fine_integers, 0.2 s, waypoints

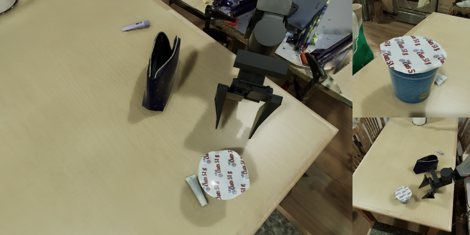R 421 242 43, 83 47 -30, 50 -87 1, 74. Camera 656 320 542, -28 -34 -90, -75 66 -2
42106,24237,4251,-22421,-6055,-16427,7400

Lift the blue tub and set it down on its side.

42593,24490,3906,-22437,-6044,-16414,7368
